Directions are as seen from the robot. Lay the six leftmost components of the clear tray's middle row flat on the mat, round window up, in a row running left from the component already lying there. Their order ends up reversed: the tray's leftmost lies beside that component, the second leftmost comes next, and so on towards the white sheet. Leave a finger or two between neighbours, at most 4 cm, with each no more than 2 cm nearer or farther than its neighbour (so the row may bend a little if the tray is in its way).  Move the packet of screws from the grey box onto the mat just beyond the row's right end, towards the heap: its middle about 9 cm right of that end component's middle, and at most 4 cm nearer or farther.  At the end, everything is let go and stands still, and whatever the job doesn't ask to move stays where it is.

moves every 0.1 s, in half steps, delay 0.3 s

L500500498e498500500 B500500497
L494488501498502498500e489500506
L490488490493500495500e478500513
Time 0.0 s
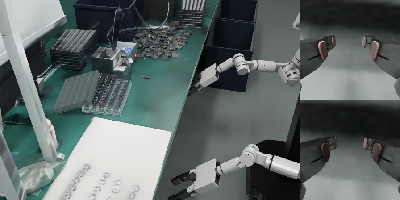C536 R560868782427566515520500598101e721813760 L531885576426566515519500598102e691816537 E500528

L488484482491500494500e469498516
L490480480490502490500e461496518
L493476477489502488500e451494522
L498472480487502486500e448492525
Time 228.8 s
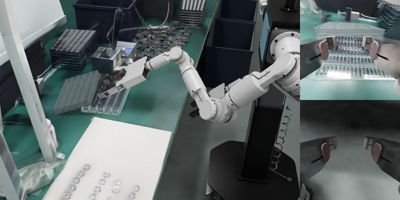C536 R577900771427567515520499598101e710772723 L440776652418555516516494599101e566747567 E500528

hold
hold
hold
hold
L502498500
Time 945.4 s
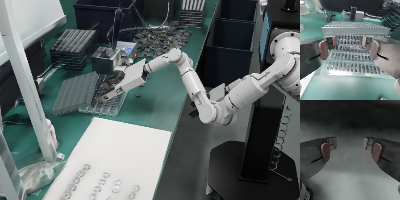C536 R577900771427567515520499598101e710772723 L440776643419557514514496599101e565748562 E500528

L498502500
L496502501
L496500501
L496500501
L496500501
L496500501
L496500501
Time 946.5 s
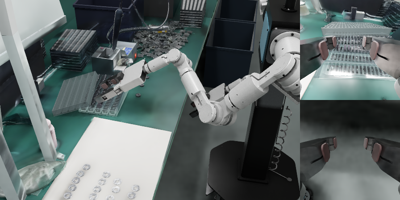C536 R577900771427567515520499598101e710772723 L438776643419556514514497599101e565747562 E500528

hold
hold
L502498500
L504496499
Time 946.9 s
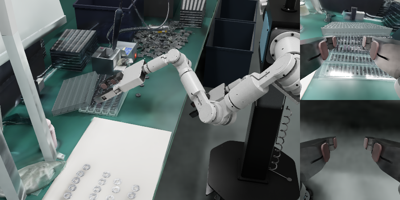C536 R577900771427567515520499598101e710772723 L437776643418556514514497599101e565747562 E500528

hold
hold
L498502502
L496504503
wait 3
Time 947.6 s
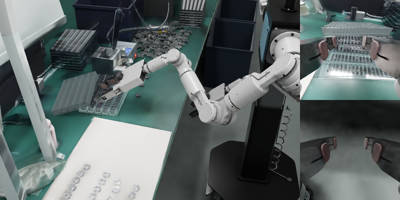C536 R577900771427567515520499598101e710772723 L438776643419556514514496599102e565747562 E500528

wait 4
L500498498
L502498498
L500494498
L496490501
L492486502
L492486500
L494484501
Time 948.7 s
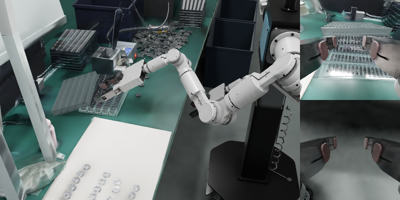C536 R577900771427567515520499598101e710772723 L438776643419557514514496599102e565747563 E500528

L496484501
L500490500
L504496499
L506498499
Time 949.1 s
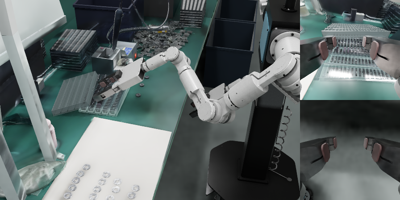C536 R577900771427567515520499598101e710772723 L436773644419557514514496599102e564745563 E500528

L506498499
L505498497
L505498497
L506500499
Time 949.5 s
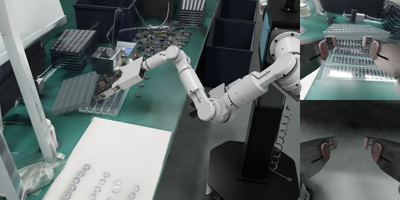C536 R577900771427567515520499598101e710772723 L437772643419557513513496599102e564745563 E500528

hold
L502500500
L504500499
L506500499
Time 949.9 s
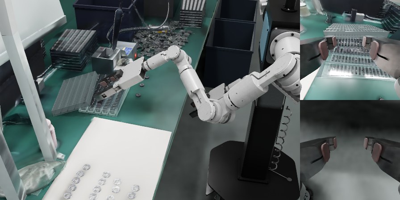C536 R577900771427567515520499598101e710772723 L438773643419557514514496599102e564746563 E500528

L506500499
L504500499
L504500499
hold
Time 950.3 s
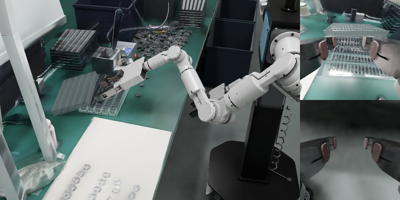C536 R577900771427567515520499598101e710772723 L439773643419557514514496599102e564746563 E500528

hold
hold
hold
L500502502
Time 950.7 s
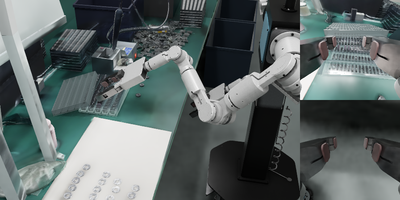C536 R577900771427567515520499598101e710772723 L439773643419557514514496599102e565746563 E500528

L499504504
L499506504
L501506504
L501504504
L500504502
L500504500
L500504500
L500504502
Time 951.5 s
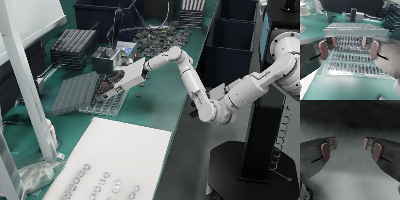C536 R577900771427567515520499598101e710772723 L439774643419557514514496599102e565747563 E500528

L500504502
L500504500
L500506500
L500504500
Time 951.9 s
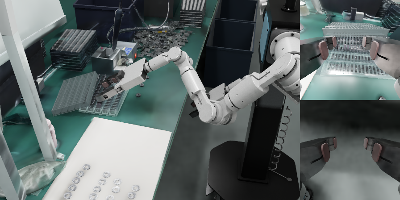C536 R577900771427567515520499598101e710772723 L439774644419557514514496599102e565747563 E500528

L500504500
L500504500
hold
hold
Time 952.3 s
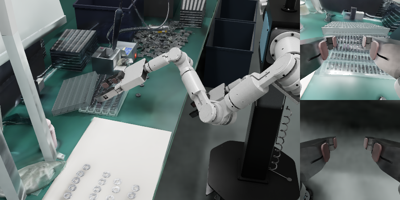C536 R577900771427567515520499598101e710772723 L440775644419557514514496599102e565747563 E500528

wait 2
L496502503501500496500
L494502501501500494500
L494500501499500494500
L494498501499500494500
L494496501501500494500
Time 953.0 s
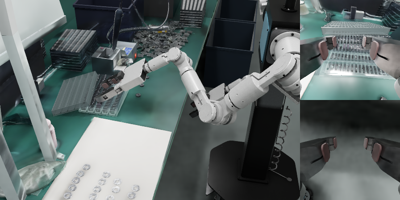C536 R576900771427567515520499598101e710772723 L439776643420558514514495599101e565746563 E500528

L494498501499500494500
L494498501499500494500
L494498501498500492500e478466500
L494498501e481472496
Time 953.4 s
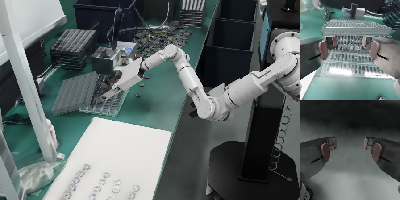C536 R576900771427567515519499598101e710772723 L438776643423562513514496599102e562742565 E500528

L494496499
L496502501
hold
hold
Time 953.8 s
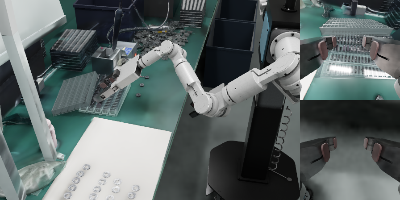C536 R576900771427567515519499598101e710772723 L437776644425565513513496599102e560738566 E500528

hold
L500500498
L502498500
hold
Le495496493
L500500500e495496493
L496500499
hold
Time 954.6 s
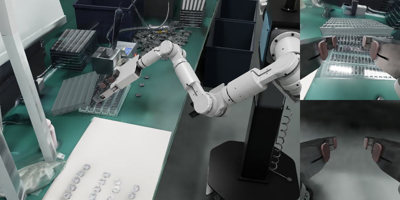C536 R576900771427567515519499598101e710772723 L437776644425565513513496599102e559738565 E500528

hold
L502498500
L504498499
hold
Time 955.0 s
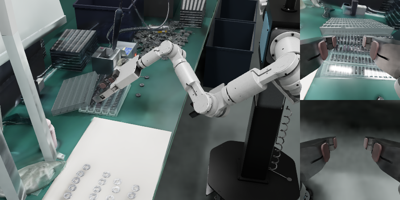C536 R576900771427567515519499598101e710772723 L436776644425565513513496599102e559736565 E500528

hold
L500500500
L498502500
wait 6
L502498500499500494500
L502496500498500488500
L498494502499500494500
L498494502
L498500500
L496502501
hold
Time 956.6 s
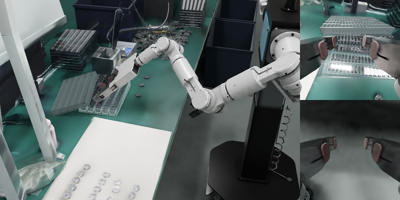C536 R576900771427567515519499598101e710772723 L436776644428569512513496599101e557733567 E500528

Le495494493
L502498500499500496500e487478498
L502496498498500490500
L498494500499500494500
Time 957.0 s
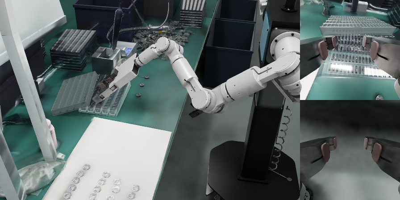C536 R576900771427567515519499598101e710772723 L436776644428569512513496599102e557732567 E500528

L498496500
L500502500
L498504500
hold
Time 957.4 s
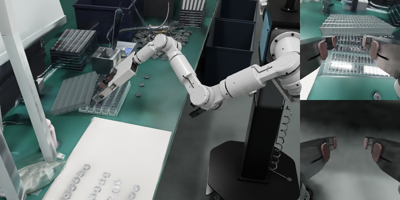C536 R576900771427567515519499598101e710772723 L436776644431571512513496599102e555729568 E500528

hold
L502498500
L504496499500500498500
Le491484496
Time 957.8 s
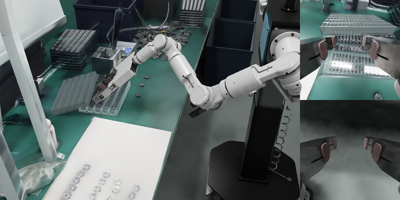C536 R576900771427567515519499598101e710772723 L436776644431572512513497599102e555728567 E500528

Le493488493
L498500498
L496502501
hold
hold
